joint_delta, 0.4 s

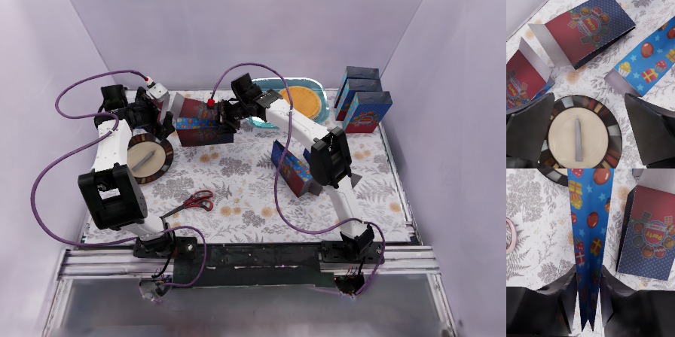R joints 42 132 122 -36 -37 -39, 378 150 165, 1 82 -58, 99 7 12, 23. L joints 18 83 67 -31 41 45, 380 331 198, 69 -47 -56, -63 -77 -13, 91. Camera -220 27 942, 49 0 -87, 2 -100 1

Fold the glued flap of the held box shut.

R497476518412569456477 L570538554422545583501
